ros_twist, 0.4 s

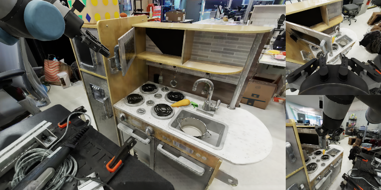R 579 128 434, 58 -38 -72, -54 -84 0, 45. Camera 260 -327 581, 64 54 -55, 63 -77 -3

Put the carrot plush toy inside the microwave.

twist: {linear: {x: -0.008, y: -0.014, z: 0.000}, angular: {x: 0.02, y: 0.01, z: 0.07}}
gripper: {position: 0.045}
